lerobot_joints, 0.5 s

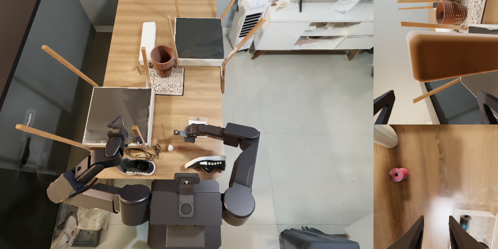R joints -66 21 99 -86 -63 16 58, 391 -4 53, -1 23 -97, 100 -5 -2, 30. L joints 33 -72 0 140 41 -41 -76, 342 299 450, 94 0 -34, -34 0 -94, 99. Camera 50 6 1293, 33 -1 -94, 1 -100 1
{"right_j1.pos": -65.6, "right_j2.pos": 20.6, "right_j3.pos": 99.5, "right_j4.pos": -85.6, "right_j5.pos": -62.7, "right_j6.pos": 16.4, "right_j7.pos": 57.8, "right_grip.pos": 30, "left_j1.pos": 33.5, "left_j2.pos": -71.5, "left_j3.pos": -0.2, "left_j4.pos": 140.1, "left_j5.pos": 40.8, "left_j6.pos": -41.0, "left_j7.pos": -75.7, "left_grip.pos": 99}

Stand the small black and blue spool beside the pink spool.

{"right_j1.pos": -70.5, "right_j2.pos": 11.1, "right_j3.pos": 104.8, "right_j4.pos": -75.0, "right_j5.pos": -68.9, "right_j6.pos": 16.4, "right_j7.pos": 76.4, "right_grip.pos": 16, "left_j1.pos": 33.5, "left_j2.pos": -71.5, "left_j3.pos": -0.2, "left_j4.pos": 140.1, "left_j5.pos": 40.8, "left_j6.pos": -41.0, "left_j7.pos": -75.7, "left_grip.pos": 99}
